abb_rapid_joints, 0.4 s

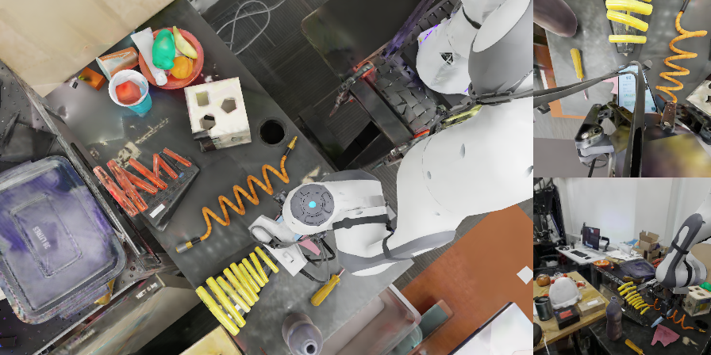R joints 37 41 -22 -130 52 162 143, 484 67 142, 1 1 -100, 10 -100 0, 79. Camera 584 72 1186, -10 -12 -99, -78 62 0
MoveAbsJ [37.4,41.2,-22.0,-129.5,52.3,162.4,142.8], vmax, fine, tool0;
g_MoveTo 78.8;

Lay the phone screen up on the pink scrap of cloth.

MoveAbsJ [37.3,48.1,-18.6,-126.0,60.2,164.5,145.5], vmax, fine, tool0;
g_MoveTo 61.0;
